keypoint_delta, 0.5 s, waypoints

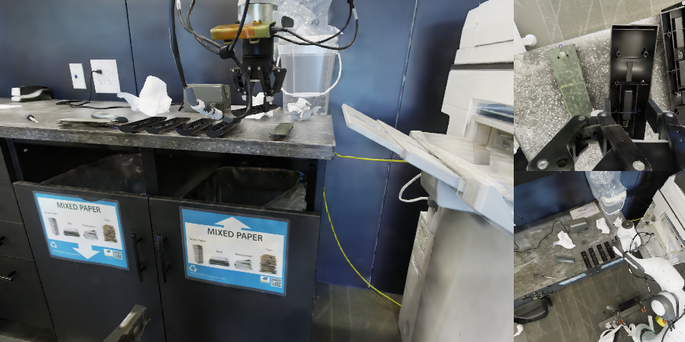R 2 87 725, 0 100 -1, -88 0 47, 44. Camera 149, 0 33 94, 100 -1 0

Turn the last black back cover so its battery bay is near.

R494492498441500506559500494
